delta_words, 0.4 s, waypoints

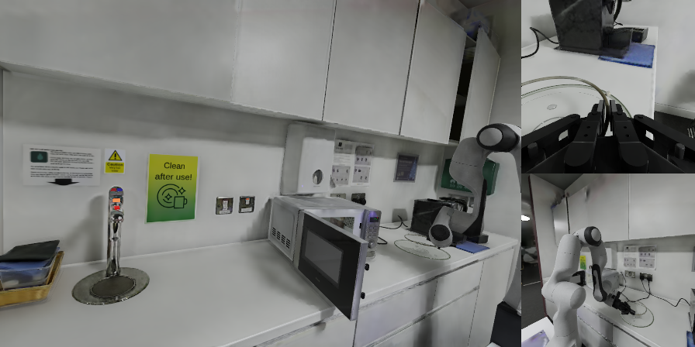R 1004 407 1302, 59 37 72, 77 0 -64, 7. Camera 489, 1 10 100, 100 -10 0

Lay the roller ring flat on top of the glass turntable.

R right 2 down 15 tipaway 0 close 6
